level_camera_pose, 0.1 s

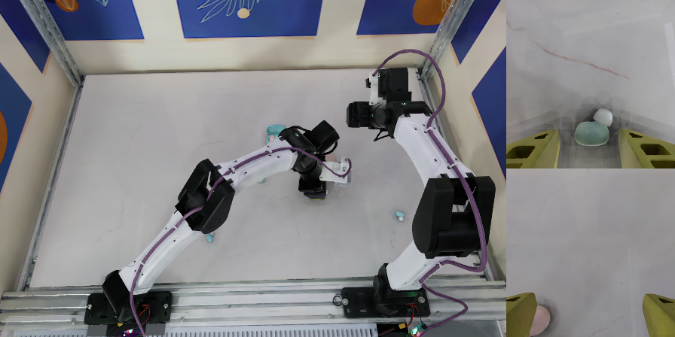R 290 793 624, 0 78 63, 100 0 0, 71. L 175 944 492, 41 91 -1, -14 5 -99, 36. Camera 959, -1 86 51, 100 2 0
R573698406500578563600500500071 L544736373541591499486505401036

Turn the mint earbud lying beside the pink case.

R573699406500578562600500500071 L544736373541591498486504401037
